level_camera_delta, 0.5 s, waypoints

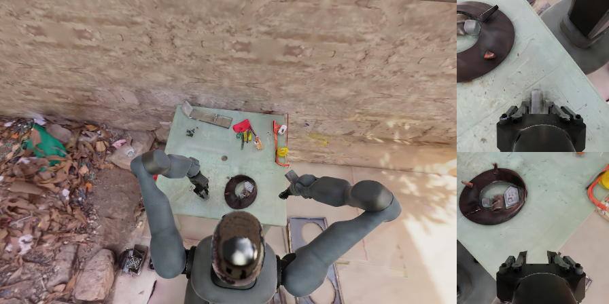R 325 1303 493, -15 97 20, 80 0 60, 39. L -115 1417 523, 20 97 -17, -66 0 -75, 31. Camera 1430, 2 86 51, 100 -2 0

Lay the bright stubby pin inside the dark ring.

R500500500500500500499 L500499501500498500469
